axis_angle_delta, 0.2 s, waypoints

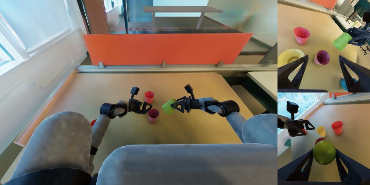R 458 -160 177, 37 81 -46, 73 -56 -40, 60. L 463 14 162, 43 -79 -45, -63 -61 48, 88. Base. Camera 64 61 683, 70 -1 -72, -1 -100 0

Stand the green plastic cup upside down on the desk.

right position: -1.1 -1.4 -2.1; rotation: -0.89 -0.33 0.32 8.9; gripper: 5.4
left position: -1.0 -0.8 -1.3; rotation: 0.93 -0.27 -0.26 7.7; gripper: 9.0
base: -0.1 0.0 0.0
